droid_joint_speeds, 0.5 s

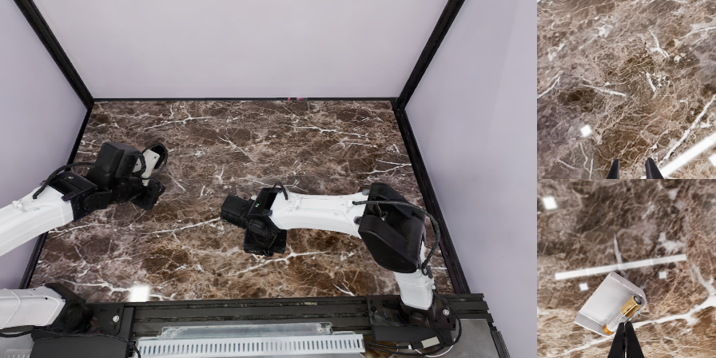R joints 69 120 86 -57 0 73, 160 -48 30, -1 -1 -100, -14 -99 1, 0. L joints -31 75 50 -29 -1 0, 294 226 136, 50 -29 -81, -50 -87 0, 21. Camera -114 -30 838, 52 -3 -85, -3 -100 2

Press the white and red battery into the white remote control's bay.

[0.00, 0.02, -0.02, 0.04, 0.00, 0.00, 1.00, 0.00, 0.00, 0.00, 0.00, 0.00, 0.00, 0.79]
